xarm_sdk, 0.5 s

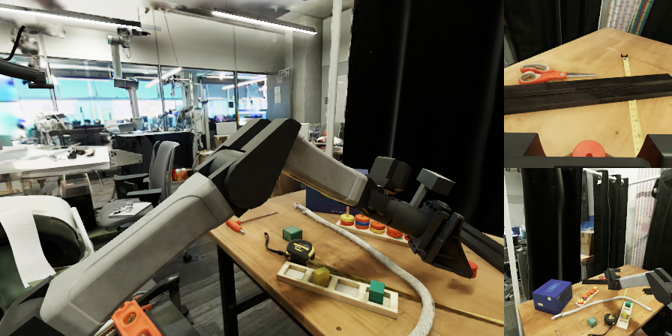R 608 -238 42, 44 -82 -36, -87 -49 5, 33. Camera 55 -304 330, 63 75 -21, 76 -65 -3
arm.set_servo_cartesian([608.3, -238.2, 41.8, 171.8, -68.6, -52.9])
arm.set_gripper_position(375)

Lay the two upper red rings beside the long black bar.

arm.set_servo_cartesian([612.5, -263.5, 31.5, 177.4, -70.8, -56.6])
arm.set_gripper_position(0)
